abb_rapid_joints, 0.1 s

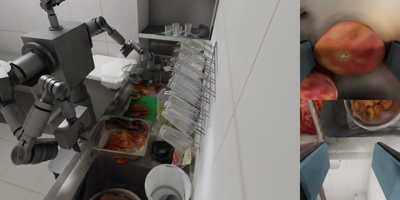R joints 157 -61 51 113 85 -133 -106, 314 -411 265, -1 -1 -100, -1 -100 1, 47. L joints -115 -56 143 -94 -40 84 43, 396 443 15, 0 1 -100, -100 -5 0, 82. Camera 726 -793 888, -21 75 -63, 96 27 0
T_ROB_R: MoveAbsJ [157.1,-60.8,50.6,113.4,84.5,-133.2,-106.5], vmax, fine, tool0;
T_ROB_R: g_MoveTo 46.7;
T_ROB_L: MoveAbsJ [-114.8,-55.7,143.2,-93.9,-39.8,84.0,42.8], vmax, fine, tool0;
T_ROB_L: g_MoveTo 82.0;

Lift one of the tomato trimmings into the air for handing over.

T_ROB_R: g_MoveTo 46.3;
T_ROB_L: MoveAbsJ [-114.5,-55.7,143.2,-93.8,-39.6,83.7,42.9], vmax, fine, tool0;
